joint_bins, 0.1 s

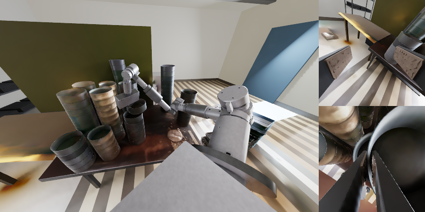R joints 157 -80 -95 -85 31 122 29, 641 -228 360, 38 -3 -93, 10 -99 7, 6. L joints 132 127 -77 -136 1 28 -8, 437 431 262, 93 -2 -38, 10 -95 31, 78. Torso joints 260. Base. Head -40 32. Camera 62 -36 747, 64 -55 -54, -65 -76 1

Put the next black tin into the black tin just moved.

130 125 126 131 126 127 128 0 128 128 128 128 128 128 128 255 128 128 128 128 128 128
